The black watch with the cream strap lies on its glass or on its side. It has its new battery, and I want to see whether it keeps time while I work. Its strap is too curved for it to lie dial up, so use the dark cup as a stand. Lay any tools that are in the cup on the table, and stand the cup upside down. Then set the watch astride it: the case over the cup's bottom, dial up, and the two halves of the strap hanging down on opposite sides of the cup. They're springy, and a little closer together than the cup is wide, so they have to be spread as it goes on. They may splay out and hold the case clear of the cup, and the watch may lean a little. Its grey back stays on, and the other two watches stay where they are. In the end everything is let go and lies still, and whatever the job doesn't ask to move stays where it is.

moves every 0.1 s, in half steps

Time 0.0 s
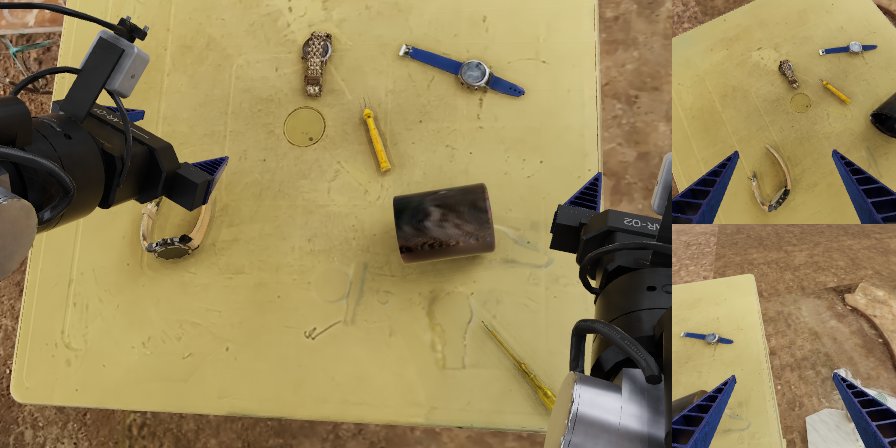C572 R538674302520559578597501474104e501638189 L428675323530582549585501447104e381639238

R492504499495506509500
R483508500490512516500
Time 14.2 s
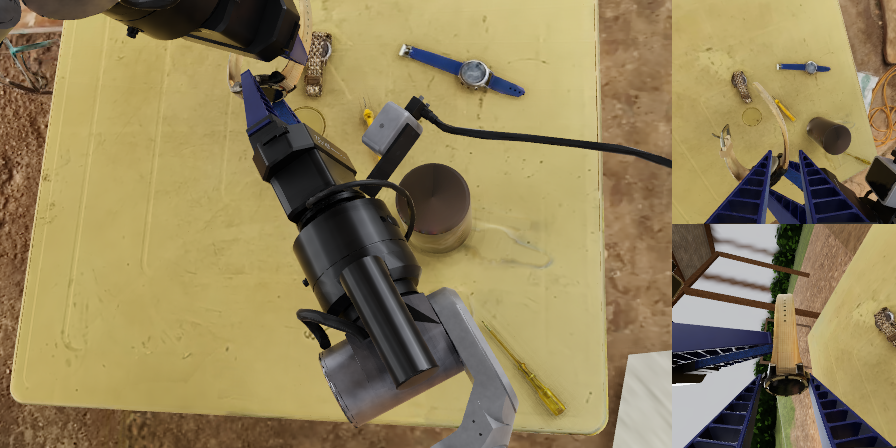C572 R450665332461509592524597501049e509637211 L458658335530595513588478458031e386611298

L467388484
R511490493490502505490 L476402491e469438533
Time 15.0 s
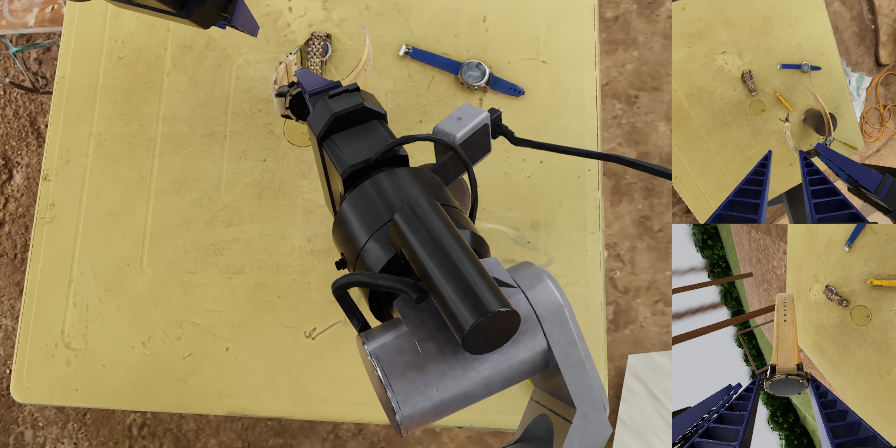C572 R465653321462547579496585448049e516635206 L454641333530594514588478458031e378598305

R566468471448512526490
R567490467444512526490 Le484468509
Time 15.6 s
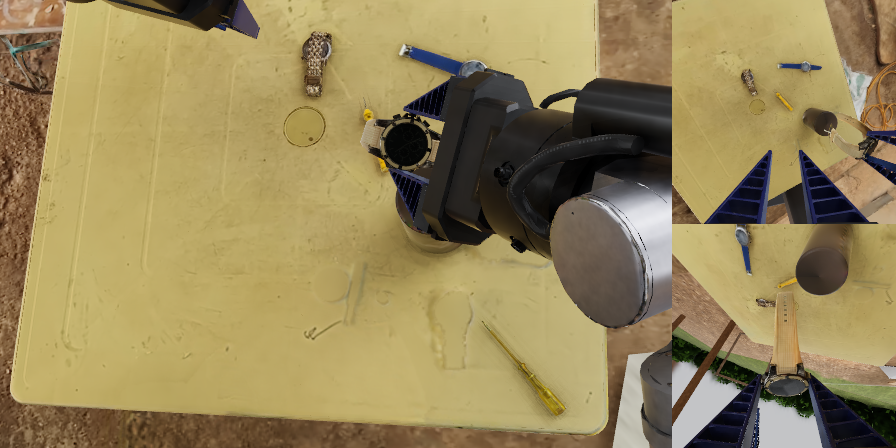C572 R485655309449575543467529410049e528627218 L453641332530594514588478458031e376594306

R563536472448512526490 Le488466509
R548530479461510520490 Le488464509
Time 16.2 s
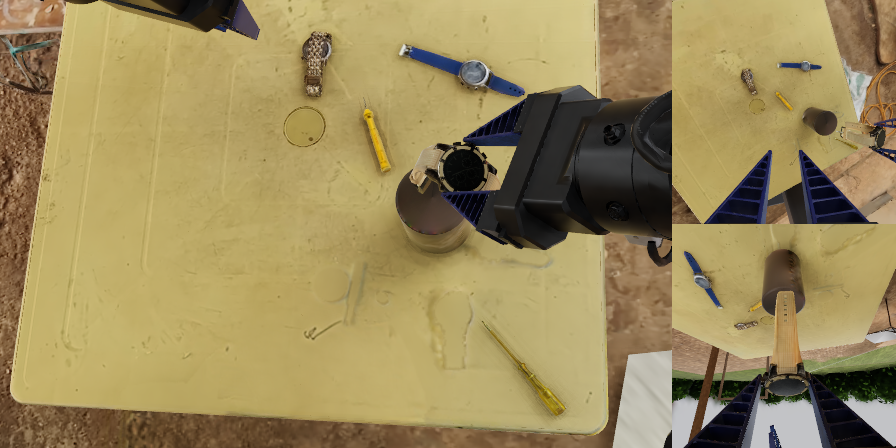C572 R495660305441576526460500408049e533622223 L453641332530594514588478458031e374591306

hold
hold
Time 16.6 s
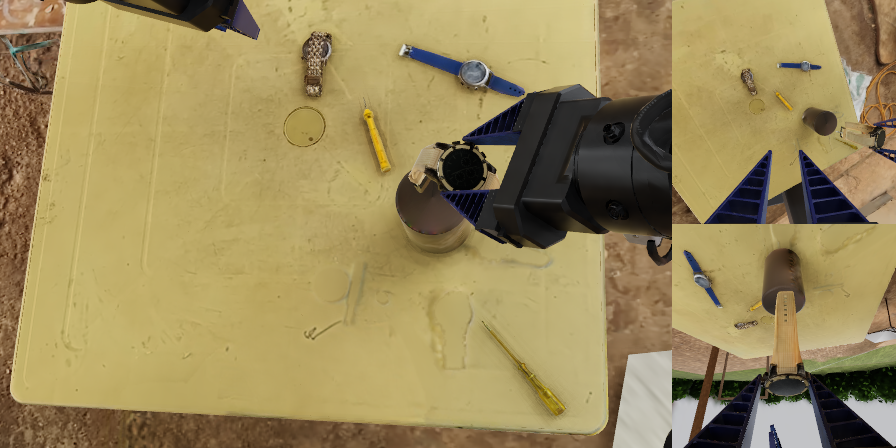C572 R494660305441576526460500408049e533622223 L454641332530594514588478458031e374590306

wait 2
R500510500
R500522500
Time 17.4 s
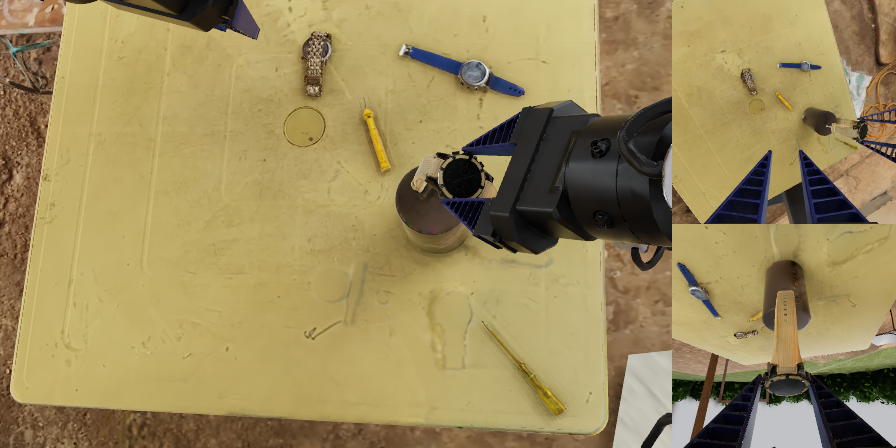C572 R493671306441576526459500409049e530624223 L454641332530594514588478458031e374590306

R460520515
R451510518
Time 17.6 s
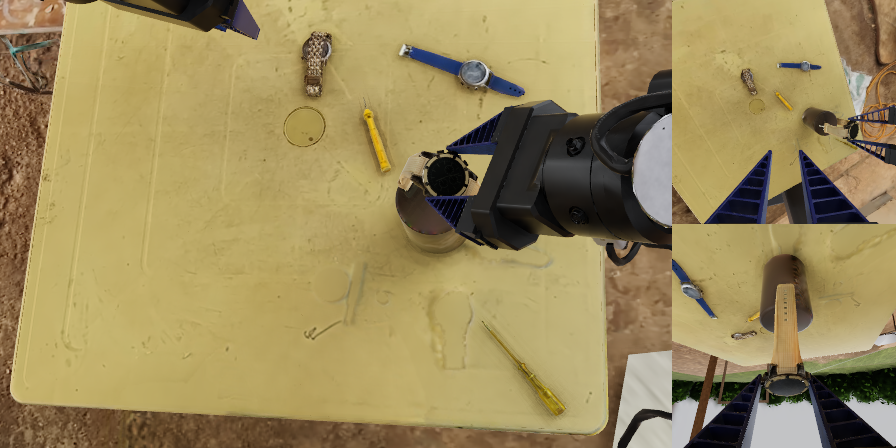C572 R489673308441576526459500409049e528625224 L454641332530594514588478458031e374590306

R455510518499498497490
R465516515
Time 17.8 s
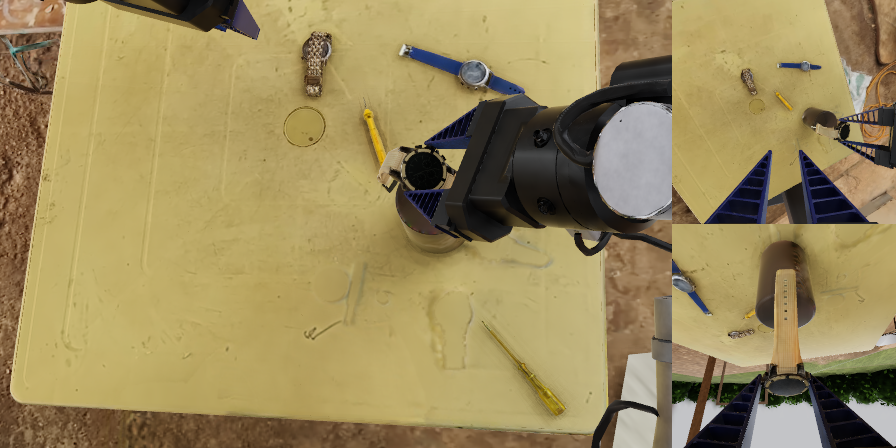C572 R485674310442577526460500408049e526625226 L454641332530594514588478458031e374590306

R480526508496500492490
R493536502494500487490
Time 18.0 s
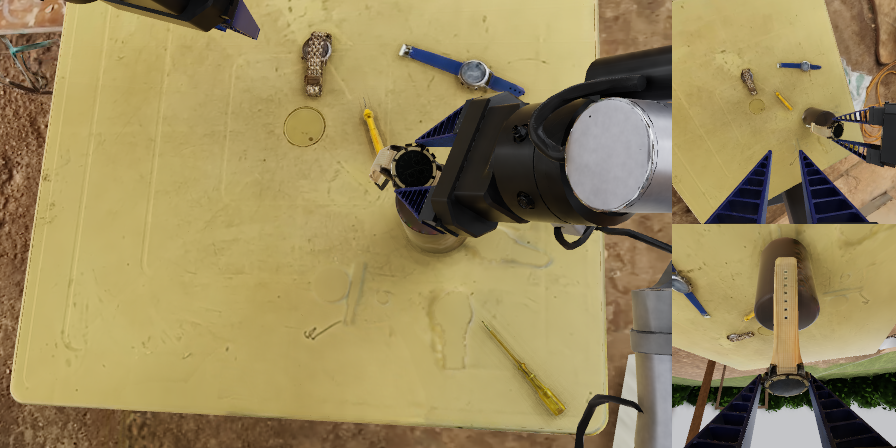C572 R483677310444579525460500409049e525625228 L454641332530594514588478458031e374590306

R504538495489498477490
R506532496487500470490
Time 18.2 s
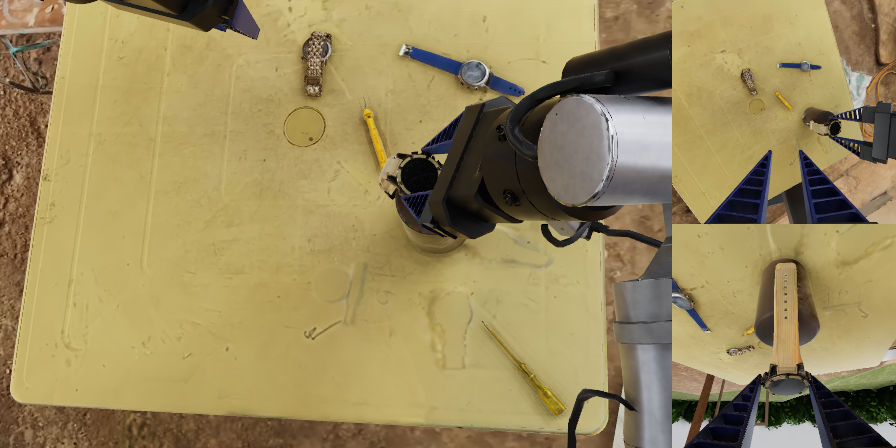C572 R485681310453585521459500409049e524625229 L454641332530594514588478458031e374590306

R506524496489498473490
R505522493491496478490e505484523
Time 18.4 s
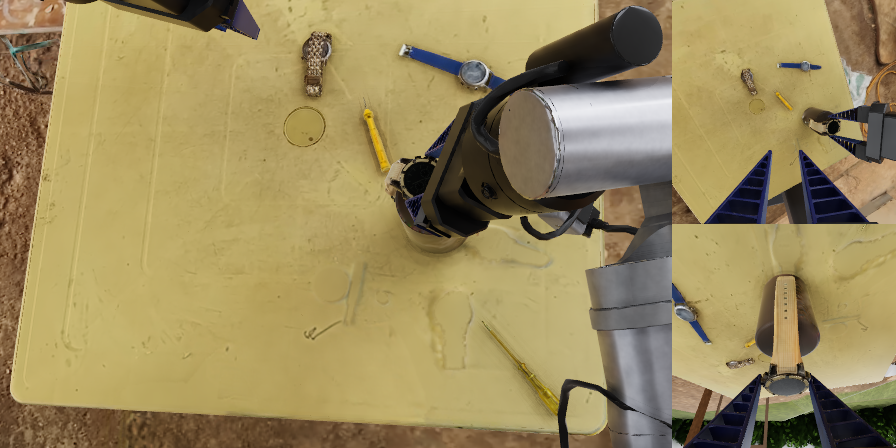C572 R485683310461590517459500409049e524623232 L454641332530594514588478458031e374590306

R506522496493498485490e505488515
R508524495495500490490
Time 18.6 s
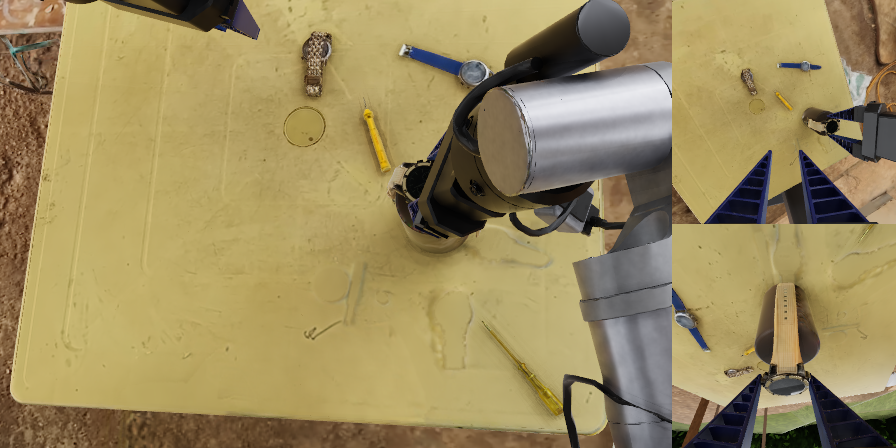C572 R486685309465592515460500408049e524622233 L454641332530594514588478458031e374590306

R505518498498500495490
R499512497
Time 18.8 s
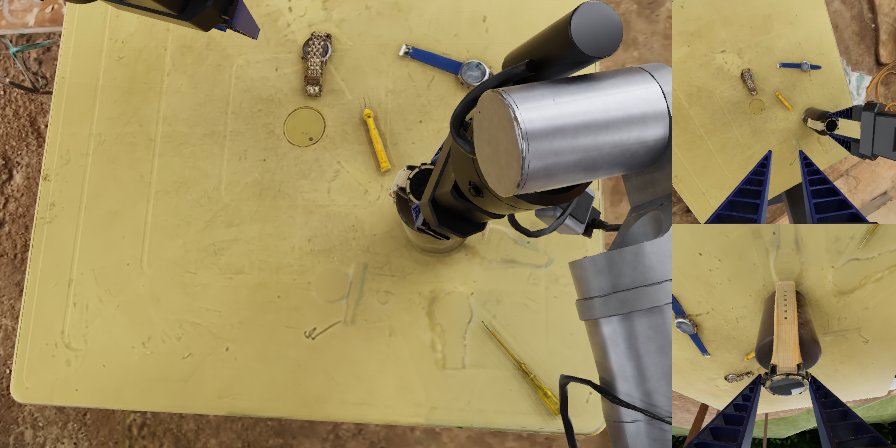C572 R486687309466593515460500408049e524622233 L454641332530594514588478458031e374590306

R499506497499500497522
R499504497499500497522
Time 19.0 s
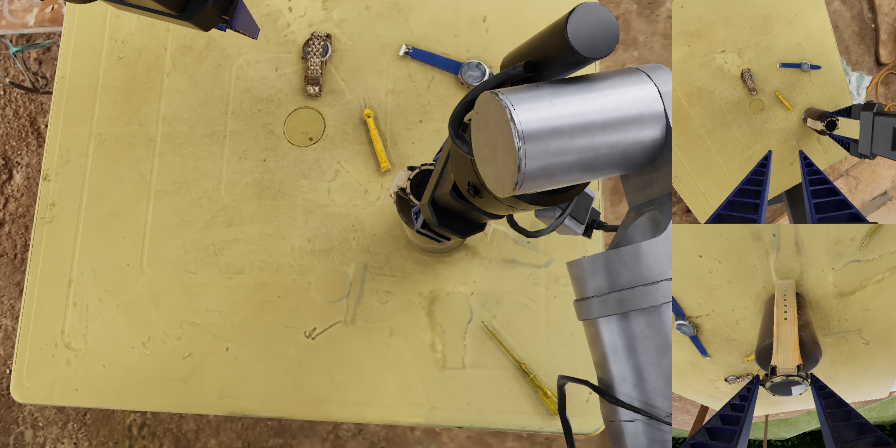C572 R487687309467593515459500409061e524622233 L454641332530594514588478458031e374590306

R499500497500498500516
Re508496501
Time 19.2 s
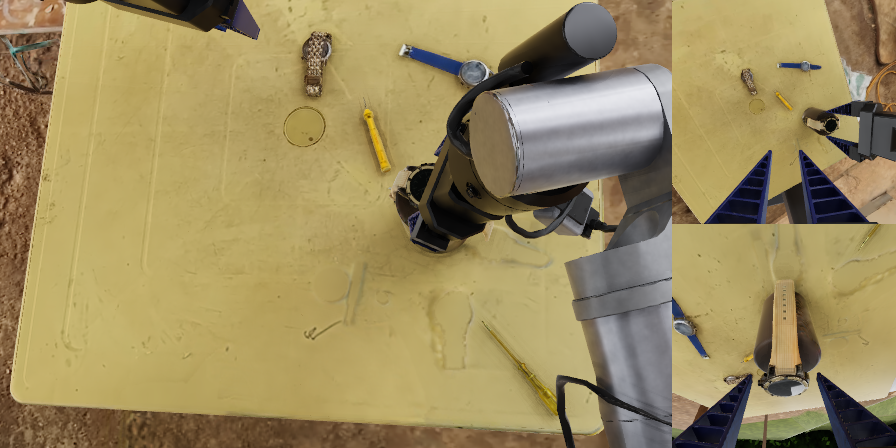C572 R486687309467593514460500408069e524622233 L454641332530594514588478458031e374590306

hold
hold
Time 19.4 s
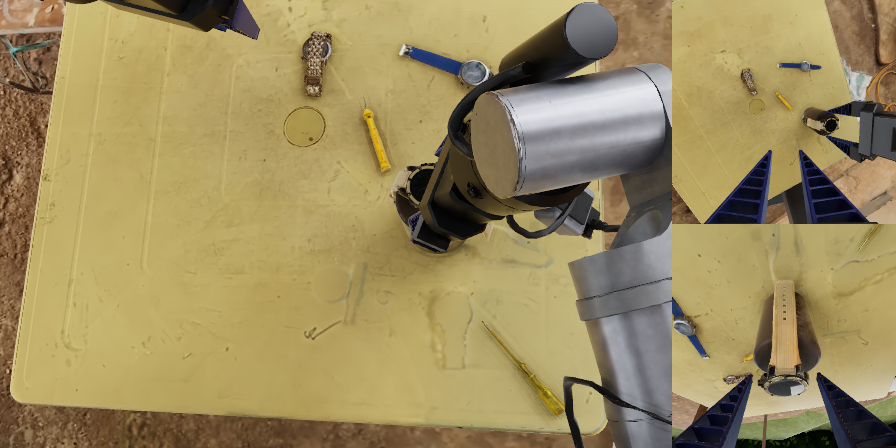C572 R487687309467593514460500408069e525622233 L454641332530594514588478458031e374590306

hold
hold
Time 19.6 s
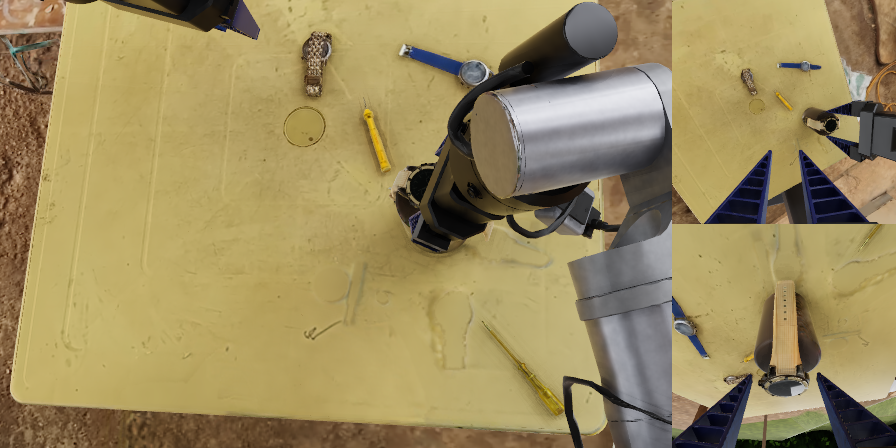C572 R487687309467593514460500408069e525622233 L454641332530594514588478458031e374590306

hold
R503480499
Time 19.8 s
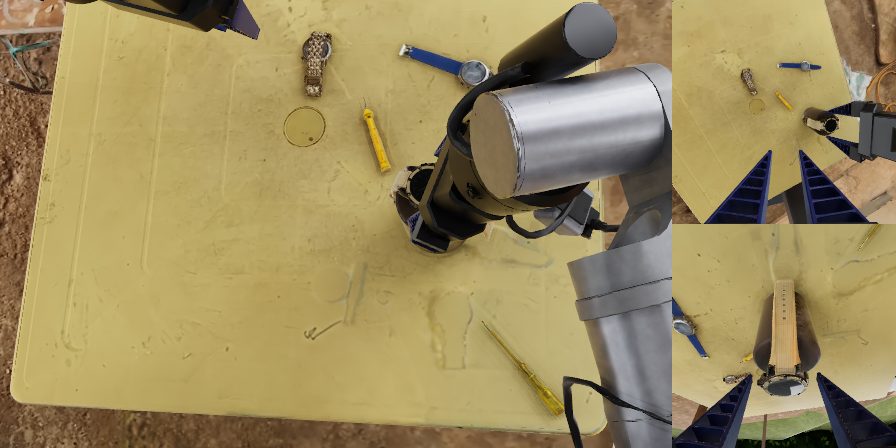C572 R486687308467593514460500408069e525622233 L454641332530594514588478458031e374590306

R507460498
R511424498
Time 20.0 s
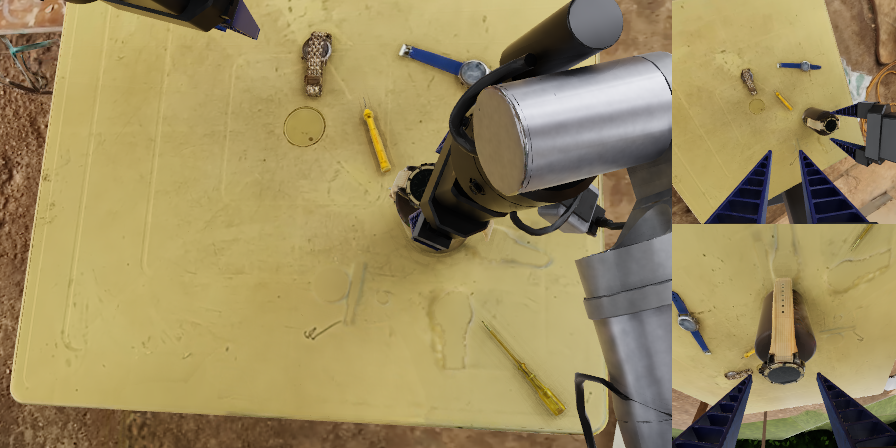C572 R487682308467593514460499408069e527620234 L454641332530594514588478458031e374590306

R517396495
R515410501
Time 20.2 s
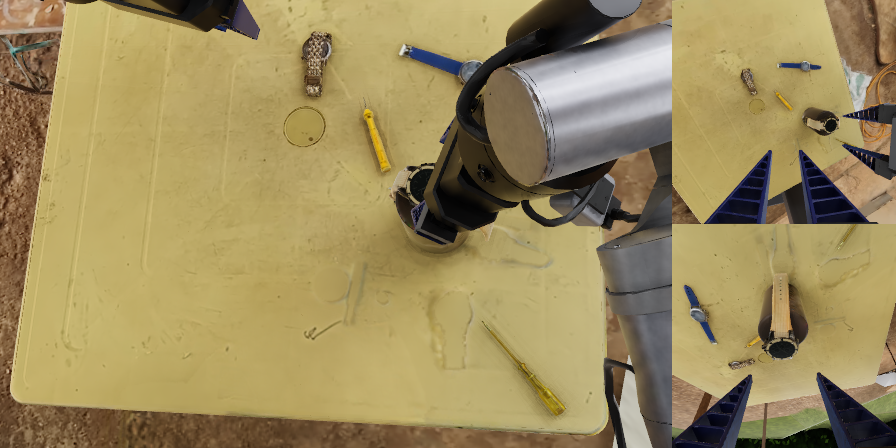C572 R489671307467593514460499408069e529618234 L454641332530594514588478458031e374590306

R510438502
R504472499
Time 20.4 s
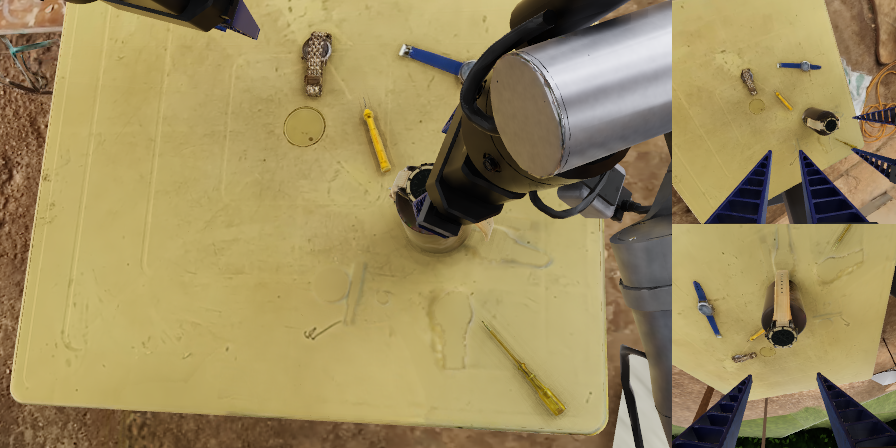C572 R489666307467593514460500408069e531617235 L454641332530594514588478458031e374590306

R501490503
hold
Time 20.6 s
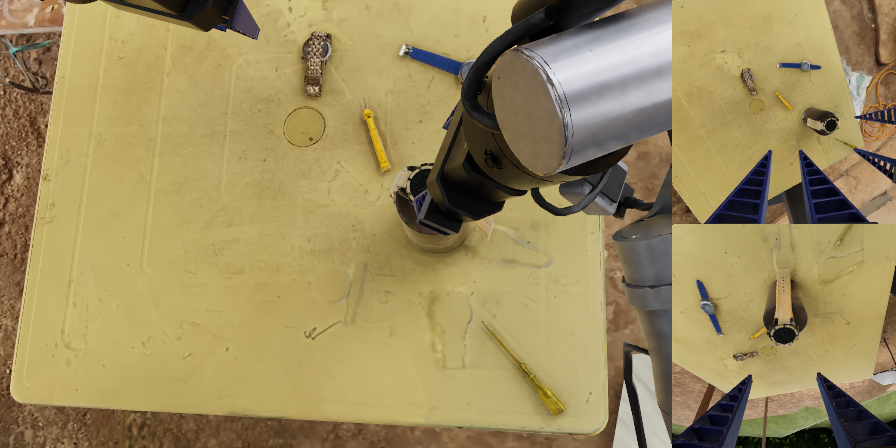C572 R490666307467593514460500408069e531616235 L454641332530594514588478458031e374590306

Re509494499
Re509494499
